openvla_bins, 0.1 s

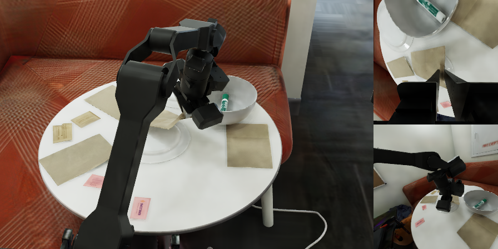R -1 -28 1154, -15 60 79, 49 74 -47, 6. Camera 790, 0 -79 -62

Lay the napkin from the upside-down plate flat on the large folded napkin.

128 126 124 129 130 130 0
